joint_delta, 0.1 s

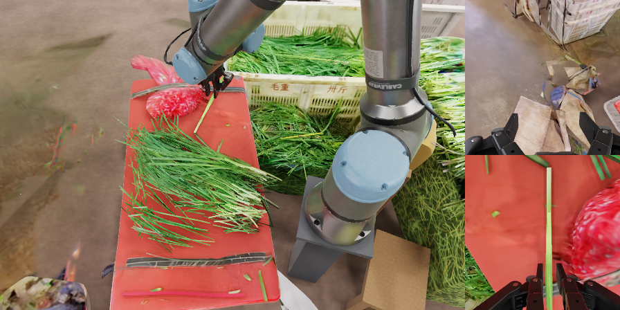R joints -113 -114 -122 -35 88 -110, 401 -678 392, 0 0 -100, 100 -6 0, 22. L joints -47 -53 -110 -86 72 41, 369 411 854, 49 -1 -87, -2 -100 -1, 87. Camera 150 -2 1120, 15 -54 -83, -96 -27 1

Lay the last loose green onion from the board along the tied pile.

R500498500502500500499 L500500500500500500501
